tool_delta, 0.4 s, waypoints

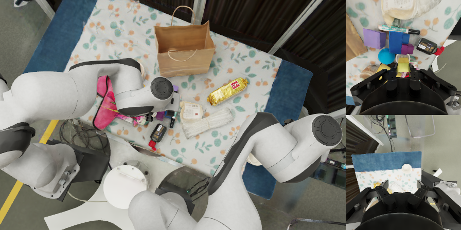R 325 953 86, 0 100 0, -42 0 -91, 85. L -100 1154 251, -19 98 3, -12 1 -99, 30. Camera 1248, -1 98 19, 100 1 0

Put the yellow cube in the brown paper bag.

R500500500500500500500 L496469349502506546470
